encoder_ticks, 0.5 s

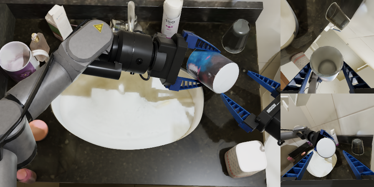R joints 11 -66 -3 -115 38 -29 26, 413 -216 169, 67 72 -17, 64 -68 -35, 100. L joints -79 27 -72 -47 -22 -51 -131, 469 -155 142, -2 -94 -34, 70 -26 66, 79. Camera 129 -3 984, 31 1 -95, 2 -100 0
2168,1295,2019,745,2479,1724,2346,100,1144,2350,1233,1509,1798,1468,554,79

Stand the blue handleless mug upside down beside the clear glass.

2168,1295,2019,745,2479,1724,2346,101,1222,2419,1237,1307,1848,1668,436,60
